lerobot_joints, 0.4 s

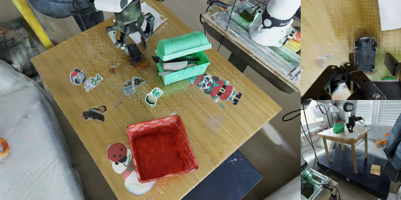R joints 8 26 -29 -89 26 108 -103, 655 -135 30, 2 21 -98, -97 24 3, 54. Camera 893 242 548, -28 -35 -89, -78 62 0
{"j1.pos": 7.6, "j2.pos": 25.9, "j3.pos": -28.9, "j4.pos": -88.6, "j5.pos": 25.9, "j6.pos": 107.8, "j7.pos": -102.9, "grip.pos": 62}

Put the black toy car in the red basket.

{"j1.pos": 7.4, "j2.pos": 26.3, "j3.pos": -28.6, "j4.pos": -89.4, "j5.pos": 26.4, "j6.pos": 110.0, "j7.pos": -104.8, "grip.pos": 12}
